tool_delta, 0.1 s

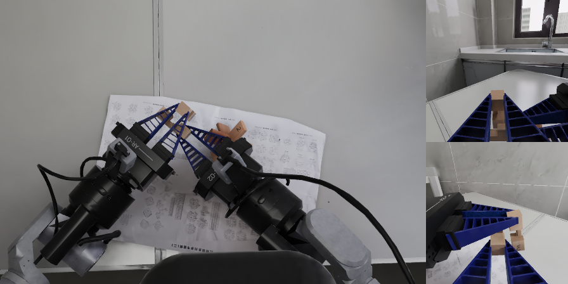R -49 1007 221, -74 10 67, 67 0 74, 19. L -55 976 251, 67 -11 74, 74 0 -67, 19. Camera 1129, 0 98 20, 100 0 0

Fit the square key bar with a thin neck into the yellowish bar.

R500500500500501498481 L502505493500500501481
